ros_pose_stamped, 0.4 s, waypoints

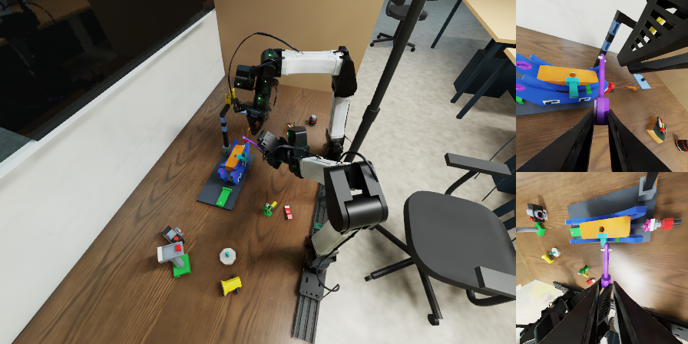R 320 -94 221, 7 37 -92, -5 -92 -38, 19. L 277 -68 164, 79 -43 -43, -26 -88 39, 19. Camera 117 508 782, 19 -59 -79, -95 -31 0
right_pose: {position: {x: 0.3204, y: -0.0941, z: 0.2213}, orientation: {x: -0.981, y: 0.030, z: -0.028, w: 0.192}}
right_gripper: {position: 0.0195}
left_pose: {position: {x: 0.2773, y: -0.0677, z: 0.1638}, orientation: {x: 0.846, y: -0.019, z: 0.475, w: 0.241}}
left_gripper: {position: 0.0189}

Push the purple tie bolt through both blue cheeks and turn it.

right_pose: {position: {x: 0.3094, y: -0.1158, z: 0.2219}, orientation: {x: -0.982, y: 0.024, z: -0.060, w: 0.177}}
right_gripper: {position: 0.0203}
left_pose: {position: {x: 0.2678, y: -0.0500, z: 0.1541}, orientation: {x: 0.850, y: 0.006, z: 0.458, w: 0.259}}
left_gripper: {position: 0.0063}
